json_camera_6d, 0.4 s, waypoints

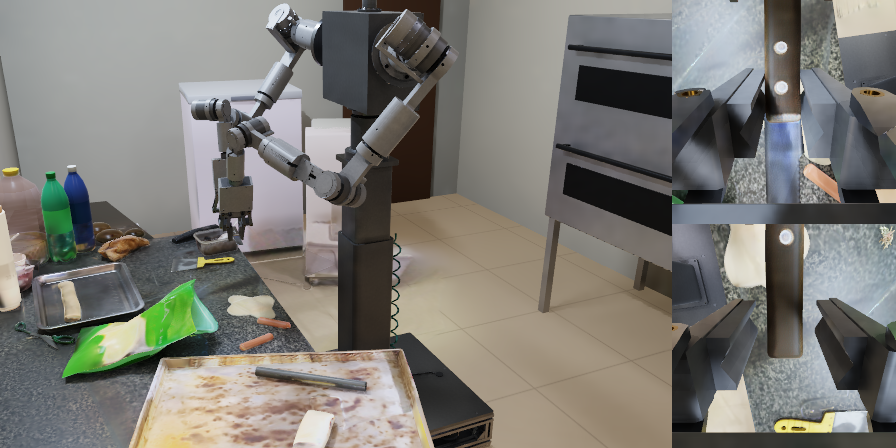R -312 5 1888, 4 97 22, -96 10 -25, 36. L -293 31 1827, -11 71 70, 96 -9 25, 19. Base. Camera 890, 0 -94 -34
{"right": {"position": [-0.312, 0.005, 1.888], "rotation": [0.268, 0.203, -0.942, -0.963, 0.096, -0.253], "gripper": 0.036}, "left": {"position": [-0.293, 0.031, 1.827], "rotation": [-0.239, -0.699, 0.674, 0.964, -0.091, 0.248], "gripper": 0.019}, "base": [0.000, 0.000, 0.000]}

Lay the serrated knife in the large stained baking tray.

{"right": {"position": [-0.314, -0.004, 1.891], "rotation": [0.273, 0.204, -0.940, -0.961, 0.101, -0.258], "gripper": 0.041}, "left": {"position": [-0.291, 0.026, 1.822], "rotation": [-0.244, -0.700, 0.672, 0.963, -0.093, 0.253], "gripper": 0.000}, "base": [0.000, 0.000, 0.000]}
